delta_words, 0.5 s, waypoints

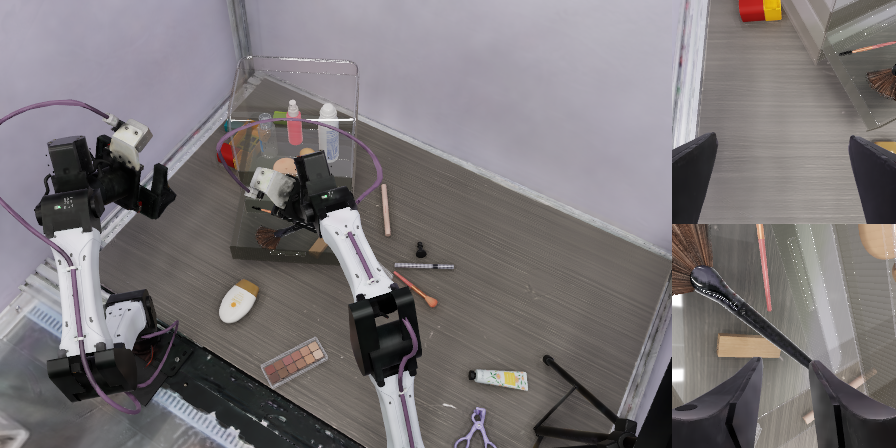R -60 1074 731, -38 75 53, 35 -42 84, 32. L -342 940 701, 44 50 75, 86 1 -51, 89. Camera 1215, 0 84 54, 100 0 0

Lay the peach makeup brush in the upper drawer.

R right 87 up 16 near 49 tipnear 13 cw 11 tipright 2 open 1 L right 0 tipaway 0 close 1
